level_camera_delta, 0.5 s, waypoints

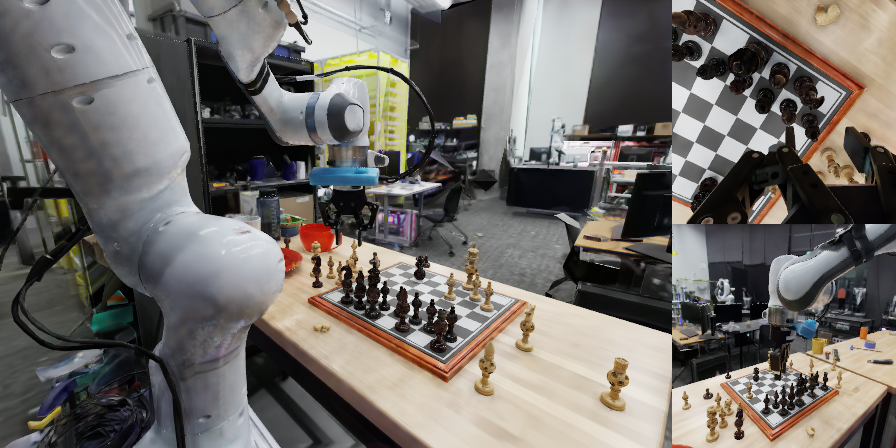R 29 221 717, 1 100 0, -96 1 28, 44. Camera 387, 0 24 97, 100 0 0

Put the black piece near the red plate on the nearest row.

R420529610500503500499
